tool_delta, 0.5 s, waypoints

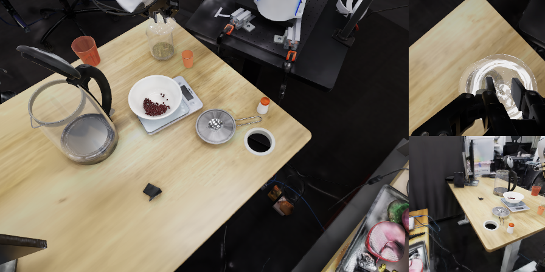R -140 572 704, 0 91 43, 100 1 -2, 27. Camera 715, 0 89 45, 100 0 0

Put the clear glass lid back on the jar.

R499489504499500498473
